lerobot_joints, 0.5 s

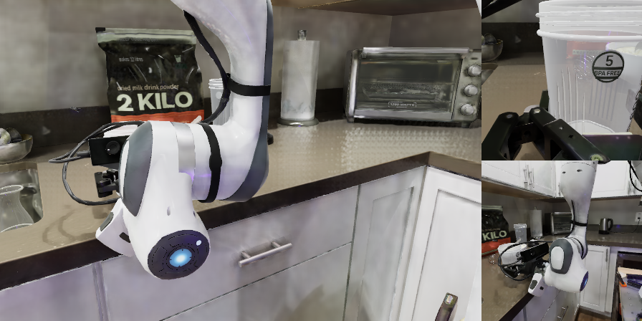R joints 13 28 12 -142 -151 97 -8, 603 147 50, 100 -10 -1, -9 -100 0, 78. Camera -47 286 268, 82 -49 -31, -51 -86 0
{"j1.pos": 13.3, "j2.pos": 28.3, "j3.pos": 11.7, "j4.pos": -141.6, "j5.pos": -151.0, "j6.pos": 96.7, "j7.pos": -8.4, "grip.pos": 89}

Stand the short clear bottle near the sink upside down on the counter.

{"j1.pos": 12.0, "j2.pos": 18.7, "j3.pos": 13.8, "j4.pos": -146.7, "j5.pos": -149.1, "j6.pos": 100.5, "j7.pos": -1.0, "grip.pos": 44}
